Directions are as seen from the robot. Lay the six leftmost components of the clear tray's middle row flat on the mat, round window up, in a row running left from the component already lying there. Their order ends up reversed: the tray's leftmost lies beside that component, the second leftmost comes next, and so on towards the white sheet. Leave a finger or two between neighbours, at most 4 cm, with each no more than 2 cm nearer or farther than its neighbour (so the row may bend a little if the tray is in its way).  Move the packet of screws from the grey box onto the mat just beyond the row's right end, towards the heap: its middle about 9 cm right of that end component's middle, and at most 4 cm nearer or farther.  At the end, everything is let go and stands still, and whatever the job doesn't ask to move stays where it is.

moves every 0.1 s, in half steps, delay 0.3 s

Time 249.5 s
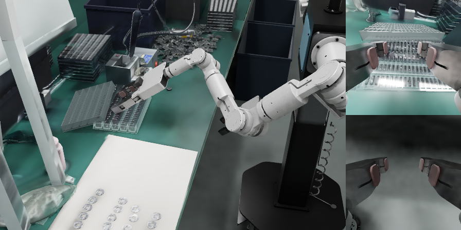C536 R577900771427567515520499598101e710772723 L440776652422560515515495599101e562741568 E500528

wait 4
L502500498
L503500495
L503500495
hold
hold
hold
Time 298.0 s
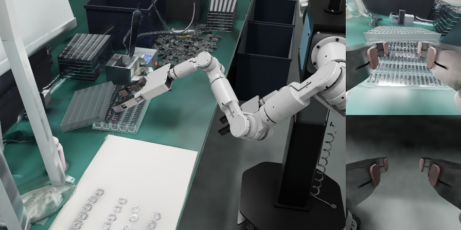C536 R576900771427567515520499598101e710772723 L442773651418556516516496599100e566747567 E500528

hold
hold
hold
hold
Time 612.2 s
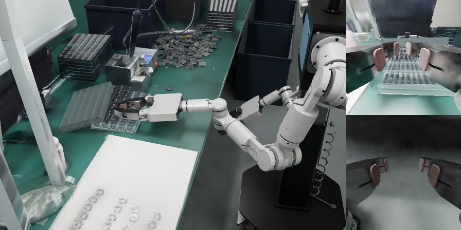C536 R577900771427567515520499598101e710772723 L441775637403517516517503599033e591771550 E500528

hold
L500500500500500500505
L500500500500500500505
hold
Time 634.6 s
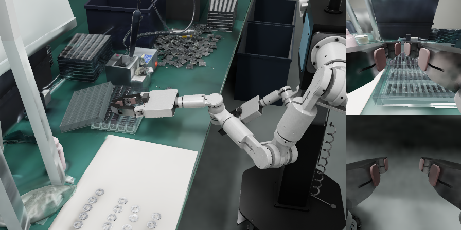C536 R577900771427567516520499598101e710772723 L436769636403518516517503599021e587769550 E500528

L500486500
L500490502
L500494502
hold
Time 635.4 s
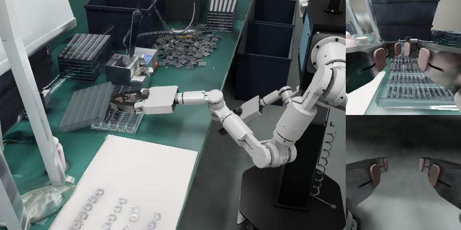C536 R577900771427567516520499598101e710772723 L437766636403518516517503599021e587768551 E500528

L515500511
L516500511502500498500
L521500512
L524500516502502498500
L524500516
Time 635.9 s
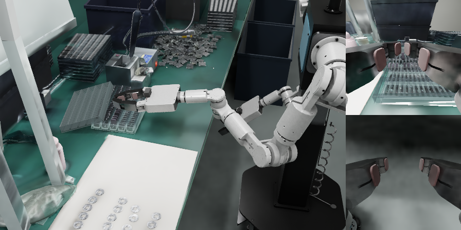C536 R577900771427567516520499598101e710772723 L439764638403518516517503599021e588769553 E500528

L524500516502500498500
L516502511
L517498513
L521500514502502498500
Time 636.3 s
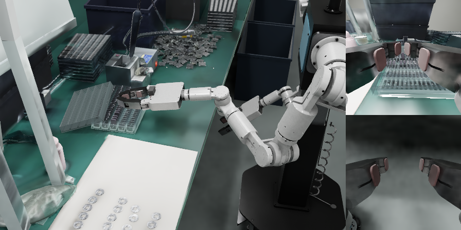C536 R577900771427567516520499598101e710772723 L445765642403519517517501598021e590770555 E500528

L524500516
L524500516
L524502518502502498500
L516500511
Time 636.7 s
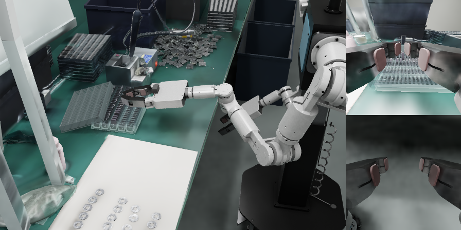C536 R577900771427567516520499598101e710772723 L449765645404520518518500598021e592771556 E500528

L516498509
L521500514500500498500
L524502518
L524498518502500498500
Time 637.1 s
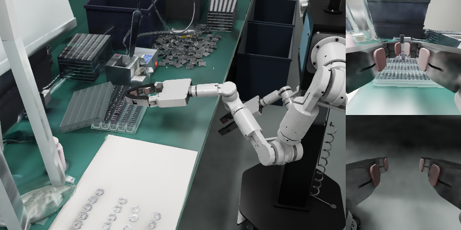C536 R577900771427567516520499598101e710772723 L453765647404521519519499598021e593771558 E500528

L524500516502502498500
L516500511
L516502509502500498500
L521500514
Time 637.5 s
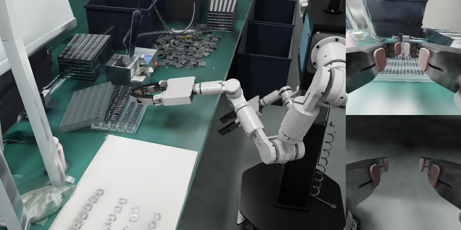C536 R577900771427567516520499598101e710772723 L458765651405523519520499598021e596772561 E500528

L524500516
L524500516502502498500
L524500516
L516498511
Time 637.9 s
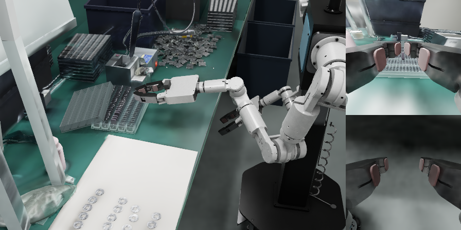C536 R577900771427567516520499598101e710772723 L462765653405524520520498598021e598772563 E500528

L516502511502500498500
L521502514
L524502516502502498500
L524502516
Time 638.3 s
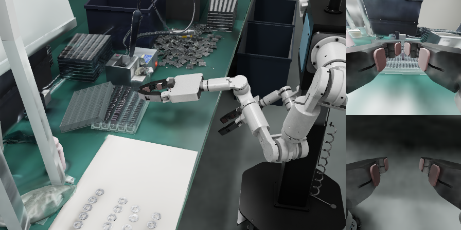C536 R577900771427567516520499598101e710772723 L466765655405525520520497598021e599773564 E500528

L524502516501500496500e520502518
L516504511e517502515
L514508509
L518514511
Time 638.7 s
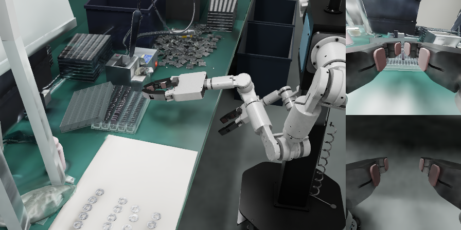C536 R577900771427567516520499598101e710772723 L471766659406527521521496598021e602773566 E500528

L518516511
L519518513502502498500
L519518513
L514510507
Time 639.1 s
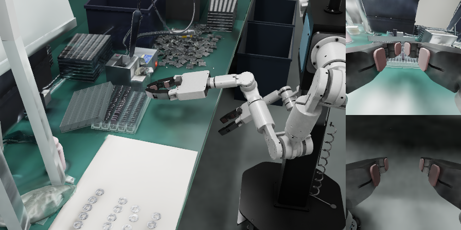C536 R577900771427567516520499598101e710772723 L474767661406527521521495598021e605774568 E500528

L509514504
L509522506
L511524506e523506503
L511522506e524506505
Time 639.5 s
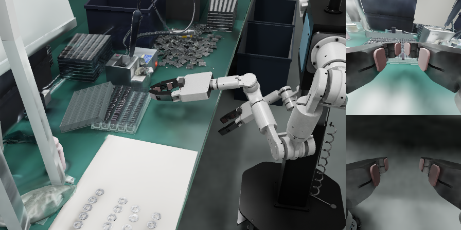C536 R577900771427567516520499598101e710772723 L477770662406527522521494598021e607775569 E500528

L509522506502500498500
L507520507
L507516503
L506516501502500498500
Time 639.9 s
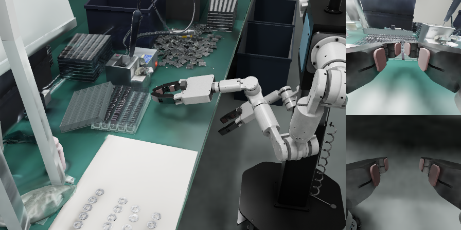C536 R577900771427567516520499598101e710772723 L480775664407528522521494597021e610776569 E500528

L504514501504500497500
L504512501504502497500
L502512502
L502512502502500500500e517502503
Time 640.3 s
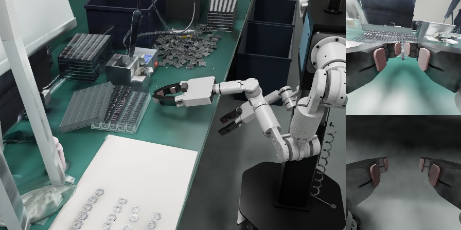C536 R577900771427567516520499598101e710772723 L481778665407528523521492597021e612776568 E500528

L504510501504500499500e519502504
L504510497
L502508500
L502508502502500498500
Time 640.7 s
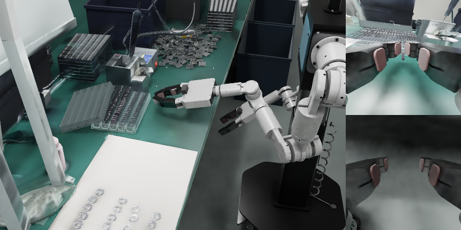C536 R577900771427567516520499598101e710772723 L482781666407529524522490597021e613777567 E500528

L502506502
L500504500
L500506500
L502504500
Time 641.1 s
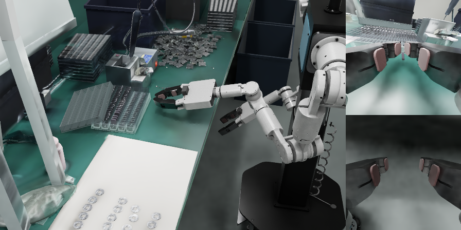C536 R577900771427567516520499598101e710772723 L482782665408529524522489597021e615777567 E500528

L502504500504500499500
L500506500505500497500
L500506498504500497500
L500504498504500499500
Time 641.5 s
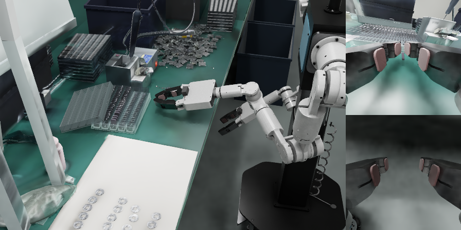C536 R577900771427567516520499598101e710772723 L483783666408530525522487597021e615777567 E500528

L500506498506500499500
L500506498
L500504498504500497500
L500504500
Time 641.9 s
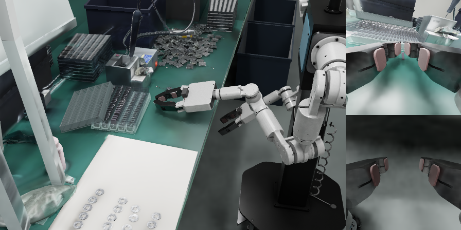C536 R577900771427567516520499598101e710772723 L482785666408530526522484596021e615778566 E500528

hold
hold
hold
hold
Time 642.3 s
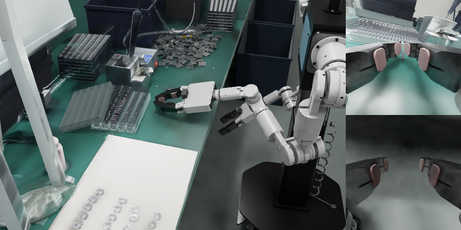C536 R577900771427567516520499598101e710772723 L482785665409531526522482596021e616778565 E500528

L500502498507500496500
L499504496511500496500
L501504494510500498500
L501504496510500498500
L499504496509500496500
L499504496509500496500
L499504496513500495500
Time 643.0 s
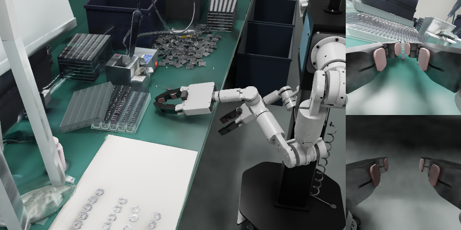C536 R577900771427567516520499598101e710772723 L482786665410531529521473594021e617779562 E500528

L499504496513500495500
L499504494511500496500
L499504494511500496500
L499504494512500498500
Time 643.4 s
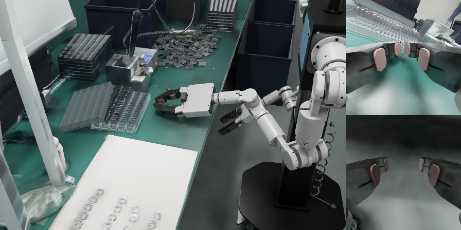C536 R577900771427567516520499598101e710772723 L482787664410531532520465591021e618780560 E500528

L499504494512500498500
L499504496509502496500
Le493500487
hold
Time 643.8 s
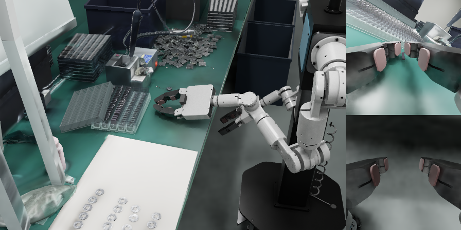C536 R577900771427567516520499598101e710772723 L482788663411530535519456588021e619780557 E500528

hold
hold
hold
L500500500500500500509
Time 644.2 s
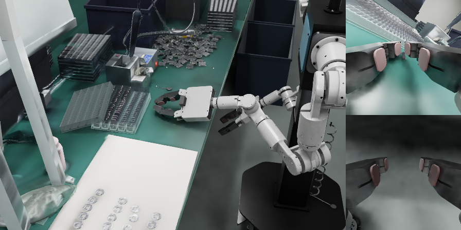C536 R577900771427567516520499598101e710772723 L482788663412530536519453586021e619781555 E500528

L500500500500500500509
L500498500500500500509
L500498500500500500511
L500494498500500500505
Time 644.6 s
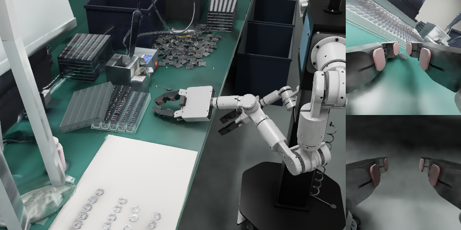C536 R577900771427567516520499598101e710772723 L482788663412530536519453586025e619781555 E500528

L500490498500500500507
L500482498494500501507
L499474496488500502508
L500480498493500504500
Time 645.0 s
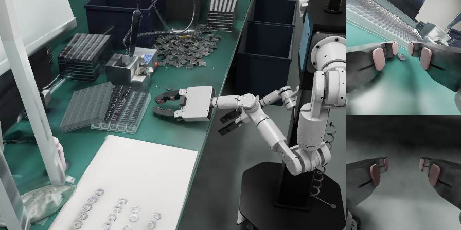C536 R577900771427567516520499598101e710772723 L482788662412531536519453586039e619780556 E500528

L498478500494500501518
L496476499487500498519
L494470499487502498500
L496466501488502500500
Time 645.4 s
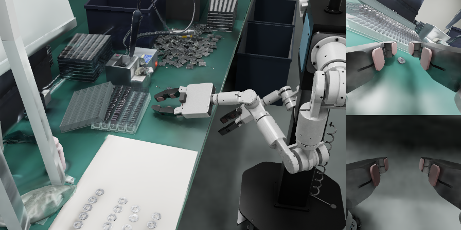C536 R577900771427567516520499598101e710772723 L482785661412533534520460590059e616780558 E500528

L498478500492500500500
L496478503494502499528
L492474500488502500530e467486517
L490470500486500501508
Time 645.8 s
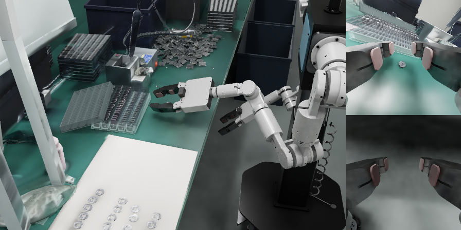C536 R577900771427567515520499598101e710772723 L481779661412536531520468593061e612778562 E500528

L492470500485500499500
L494474501490502500500
L490472502492502500515
L490474500487500498513
